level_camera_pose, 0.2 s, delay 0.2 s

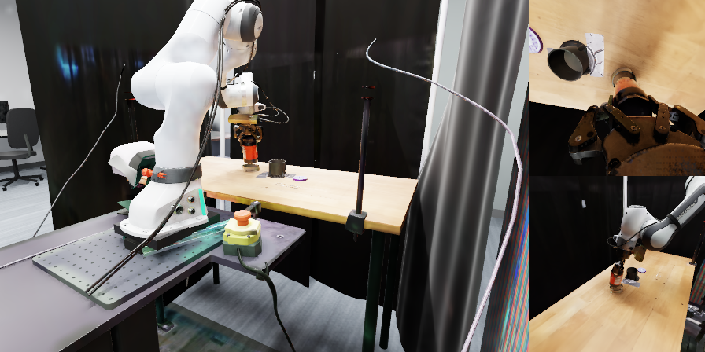R -73 211 1483, 6 97 25, -97 -1 25, 72. Camera 339, 0 24 97, 100 0 0
R482553621506597525403499525072

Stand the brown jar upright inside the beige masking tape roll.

R482556619505597524403499525031
